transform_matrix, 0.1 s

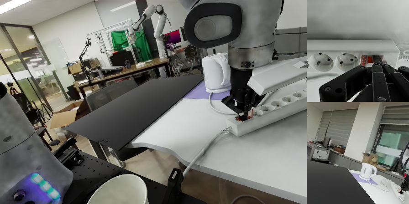R 442 -343 49, 15 16 -98, -75 66 -1, 0. Camera -6 -427 315, 70 64 -33, 57 -77 -28
matrix: -0.648 -0.748 0.147 0.442 -0.731 0.664 0.157 -0.343 -0.215 -0.005 -0.977 0.049; gripper: 0.000

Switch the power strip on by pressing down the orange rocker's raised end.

matrix: -0.645 -0.751 0.142 0.443 -0.734 0.660 0.159 -0.343 -0.213 -0.002 -0.977 0.038
